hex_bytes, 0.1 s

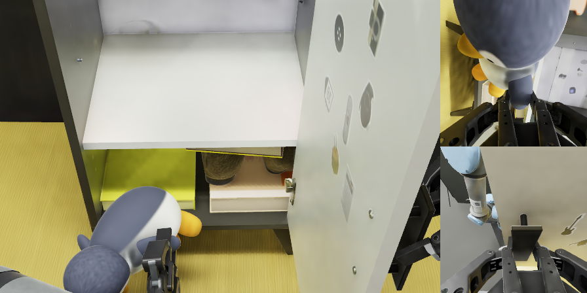R 182 489 348, -76 64 -6, -8 -1 100, 32. L -79 741 519, 0 10 100, -15 -98 10, 33. Camera 1013, 0 72 70, 100 0 0

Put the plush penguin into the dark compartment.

800800800800800800FFE7DB7EE8D27B28147D1FFF
